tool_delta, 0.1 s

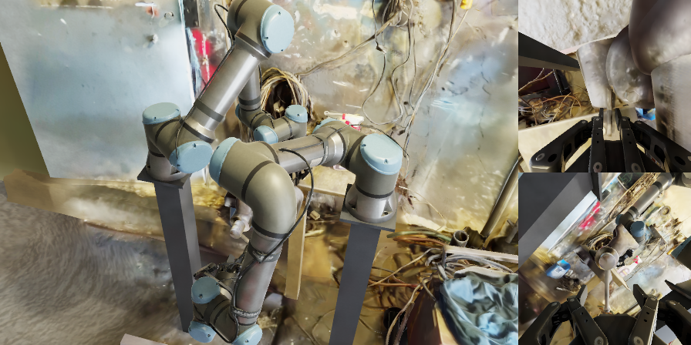R -58 1210 1007, 32 0 95, 62 -75 -21, 88. L 132 1229 1369, 0 100 -1, -85 0 52, 26. Camera 1243, 0 66 76, 100 0 0

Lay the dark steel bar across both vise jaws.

R500500500 L499500499500500500487
